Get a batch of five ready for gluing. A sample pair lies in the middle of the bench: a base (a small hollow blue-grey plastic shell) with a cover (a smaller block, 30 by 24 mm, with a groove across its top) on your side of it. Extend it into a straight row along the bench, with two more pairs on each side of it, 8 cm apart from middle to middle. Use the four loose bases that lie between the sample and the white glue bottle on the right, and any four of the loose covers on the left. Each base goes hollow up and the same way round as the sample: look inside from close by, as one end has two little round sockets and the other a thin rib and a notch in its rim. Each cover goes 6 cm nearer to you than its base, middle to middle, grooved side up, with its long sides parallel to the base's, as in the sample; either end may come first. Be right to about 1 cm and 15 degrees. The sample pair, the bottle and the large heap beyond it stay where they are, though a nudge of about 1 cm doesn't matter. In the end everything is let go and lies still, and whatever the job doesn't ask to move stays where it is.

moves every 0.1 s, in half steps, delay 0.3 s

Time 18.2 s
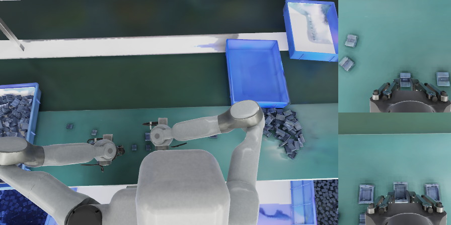C566 R493822361498594534600501504028e575709338 L434825343498594534600500504023e370696296

R498508498e500518496
R500506496
hold
hold
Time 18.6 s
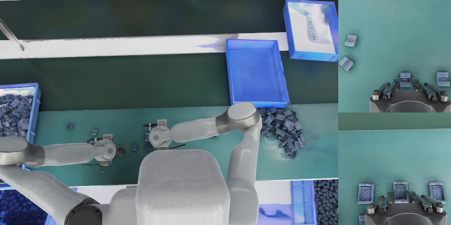C566 R493825360498594533600501504028e574712337 L434825343498594534600500504023e370696296

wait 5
R502500502502500500514 L500500500500500500514
R502500502502500500511 L500502500500502500511
R502488498500500500509 L500486500500502500508
R500474496 L498472500
R510460499 L490458505
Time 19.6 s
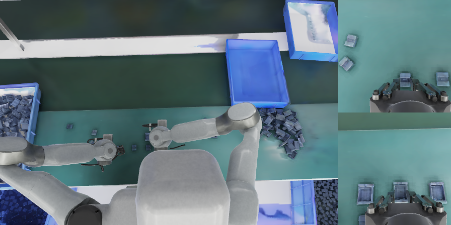C566 R493825361498594534600501504036e575713337 L434825344499594534600500504032e370696296

R524456499504500500500 L483452509500502498500
R560466498510504501529 L461462522502506500514
R588476495514504501529 L444476529502510500514
R621490487516504499519 L422490538500510500509
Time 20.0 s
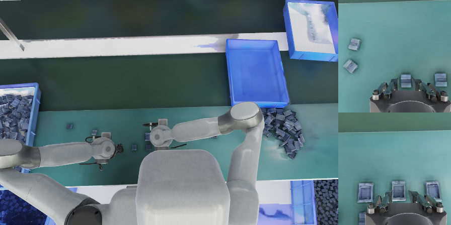C566 R496819360499594534600500504038e580710336 L432818344499594534600500503033e367693291

R633496486518506499505 L411494545500510500500
R641502480516508499500e602468440 L403496548502510502500
R641502480516508499500e600468432 L405498549502510502500
R643500482518508499500 L413500543500508502500
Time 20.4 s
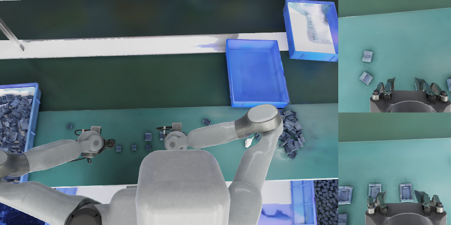C566 R516816359499589546600500501066e595705329 L419815351503594534600499493045e363691281

R643502480516508499500 L422500538500506502500
R631504480514508499500 L444500525500504502500e506478508
R617502483514508499500 L461500516500502502500e507474514
R581502485508506500500 L482500507
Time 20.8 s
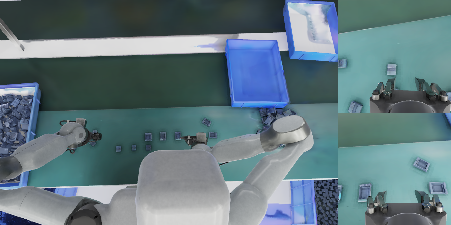C566 R543816357501581558600500498066e614701314 L403814360506594534599499485045e362690276

R553502487504506500500 L490500501
R522496497
R504498498 Le504488506
R496498500 Le504488506
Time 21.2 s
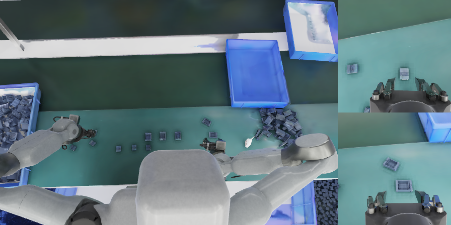C566 R561816355504577564600500494066e625699301 L398815362505594534599500485046e362687278

R496498500
R494498500
R496498500
hold
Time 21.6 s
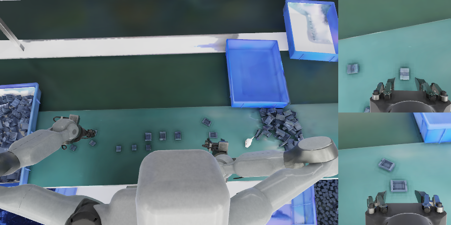C566 R562816355505577564600500493066e626699299 L398814362505594534599500485046e363686278

hold
hold
hold
R500510508 L502512506500502498500
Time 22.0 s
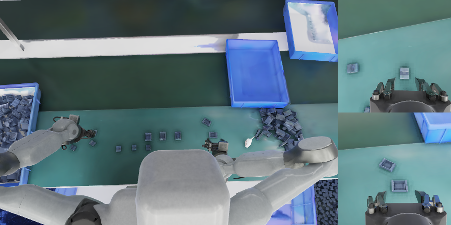C566 R562816355504577564600500493066e626699299 L398815361505594534599500484046e363686278

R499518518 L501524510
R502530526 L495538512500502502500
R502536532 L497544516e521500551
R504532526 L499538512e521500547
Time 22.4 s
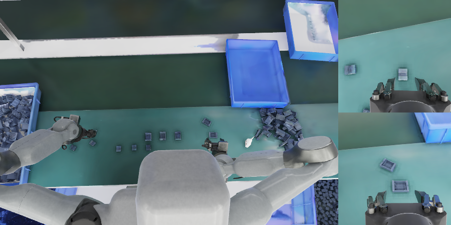C566 R561817356504577564600500493066e625700300 L399817363507594534599499483046e364686281

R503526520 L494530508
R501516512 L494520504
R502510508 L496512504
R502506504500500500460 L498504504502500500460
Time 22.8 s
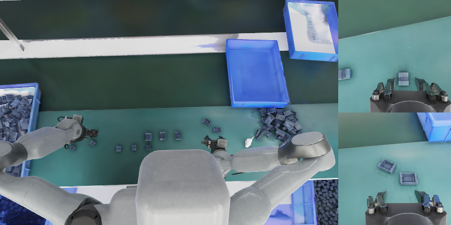C566 R562823361504577564600500493066e623702304 L400824365506594534598500482046e367686289

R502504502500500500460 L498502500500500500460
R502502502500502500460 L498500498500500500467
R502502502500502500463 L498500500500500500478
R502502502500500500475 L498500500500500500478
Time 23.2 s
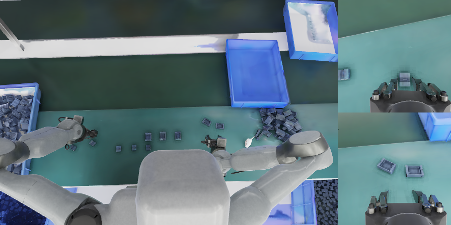C566 R562824362504577564600500494036e622703305 L399825366506594534598500482023e368687290

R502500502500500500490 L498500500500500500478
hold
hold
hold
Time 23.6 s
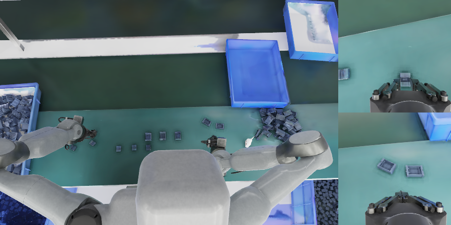C566 R562824362504577564600501493000e623702304 L399825366506594534598500482023e367687290

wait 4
R500488500500500500540 L500488500
R500474500500500500540 L500476500
R502462500500500500540 L516464499
R506458502500500500539 L530460494500498500490
R519468511500502502527 L567470486500496500490
R529478518500504502514 L595480482500496500490e518484529
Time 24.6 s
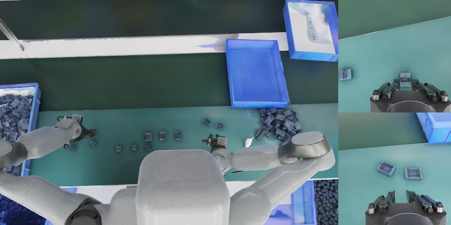C566 R562820362504577564600500493039e624700302 L399821366506594534598500483023e367685289

R537488522 L626488473500496498490e529488550
R539496524502504500500 L634494470500494498490
R531500516 L642500464498496498490
R520502507 L642502466498496500490
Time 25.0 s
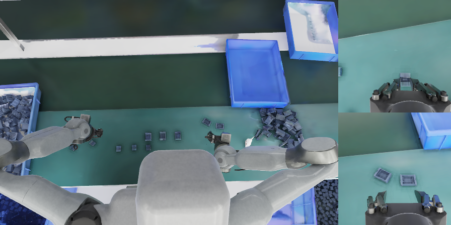C566 R567816365504577563600501493065e628697296 L415816363503594535599501488023e370683293

R508500502 L642502466498496498490
L640502464498496498490
L636500466500494500490
L640500466500494500490
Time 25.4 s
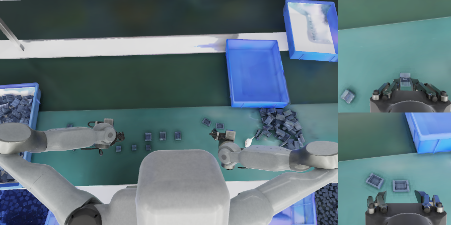C566 R571816368505577564600501491065e629697293 L443816357502594535600500494023e381685308

L640502464498496498490
L636504466498496498490e591558561
L620508473500494498490e585564549
L610514474498494498490
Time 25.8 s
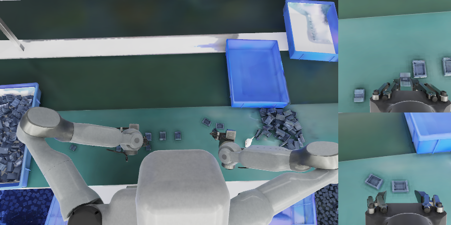C566 R571816368505577564600501491065e629697293 L471816351500594535600500499023e398692323

L575524484
L549530493500498500490
L516532497e514544501
L504528496e500540496
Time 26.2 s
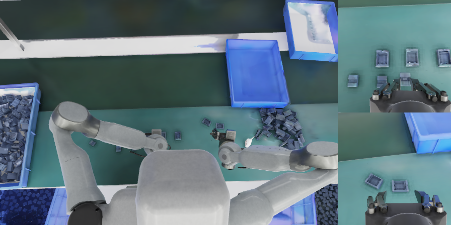C566 R571816368505577564600501491065e629697293 L492819346500594534600500502023e413702332

L498522496
L502514498
L502506498
L502502496
